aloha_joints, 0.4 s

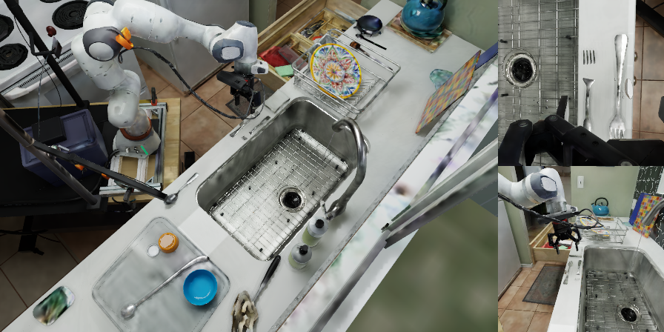R joints -2 -10 8 -130 -23 115 -25, 477 -32 112, -4 -38 -92, -66 70 -26, 88. Camera 434 -866 1230, 3 45 -89, 100 -7 0
[-0.028, -0.170, 0.137, -2.262, -0.395, 2.004, -0.436, 1.00]

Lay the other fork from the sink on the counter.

[-0.033, -0.149, 0.137, -2.244, -0.397, 2.000, -0.435, 1.00]
